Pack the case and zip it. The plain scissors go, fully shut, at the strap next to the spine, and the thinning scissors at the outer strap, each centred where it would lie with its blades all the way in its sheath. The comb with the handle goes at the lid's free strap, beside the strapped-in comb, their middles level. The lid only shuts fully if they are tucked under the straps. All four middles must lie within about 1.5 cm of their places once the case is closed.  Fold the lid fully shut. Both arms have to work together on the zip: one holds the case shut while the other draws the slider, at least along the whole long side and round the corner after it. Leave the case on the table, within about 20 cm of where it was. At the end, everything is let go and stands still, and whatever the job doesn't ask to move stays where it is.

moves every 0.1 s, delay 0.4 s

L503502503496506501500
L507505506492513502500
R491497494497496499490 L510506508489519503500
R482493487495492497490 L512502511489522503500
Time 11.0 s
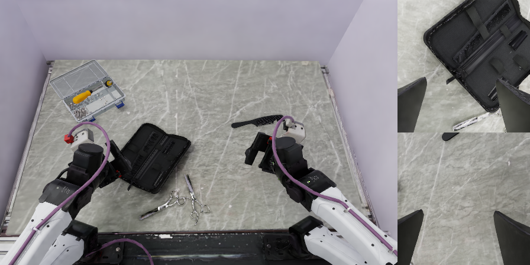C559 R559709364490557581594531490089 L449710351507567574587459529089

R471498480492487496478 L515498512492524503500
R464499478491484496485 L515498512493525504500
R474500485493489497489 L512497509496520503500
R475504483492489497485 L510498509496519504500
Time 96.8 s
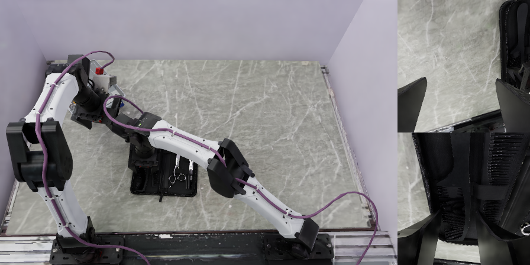C559 R467737358489599512599511499043 L435710384525595516594480473088

hold
hold
hold
hold
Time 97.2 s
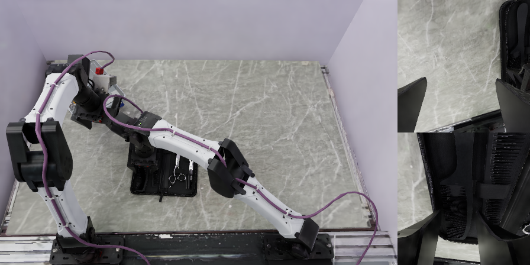C559 R467736358488598513599512499043 L435710384525595516594480473088

hold
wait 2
R501502500
R501501500
hold
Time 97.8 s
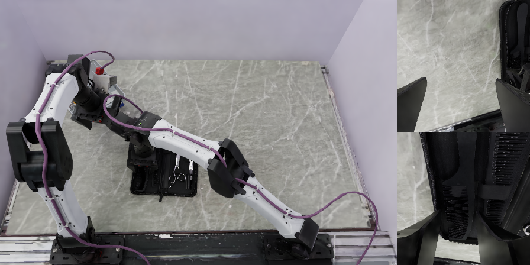C559 R466736358487598513599513499043 L435710384525595516594480473088

hold
R499488501501500502500
R497476502503500504500
R495465503504500506500
R494456503505500508500
R503458503504500507500
R513465502503499505500
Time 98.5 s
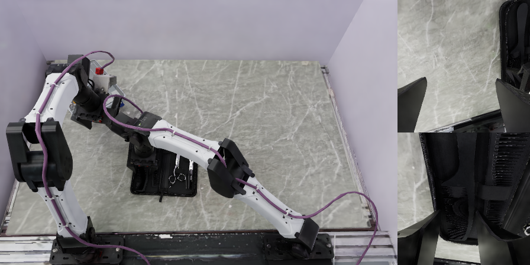C559 R466736358487598513599513499043 L435710384525595516594480473088

R528481500502494506500
R536493503502489509500
R529499508502489510500
R523497514504487515494
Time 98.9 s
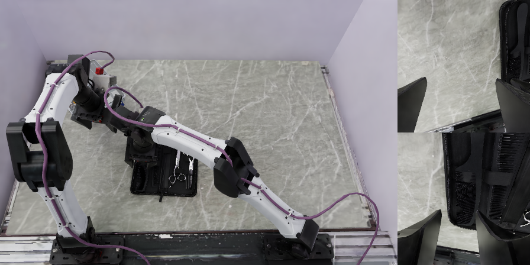C559 R465727358481597516598519500043 L435710384525595516594480473088

R519499515505485518494
R520503507503485515500
R520500508503485515476 L511506490499497500500
R515497510504485516476 L521512481498494500500
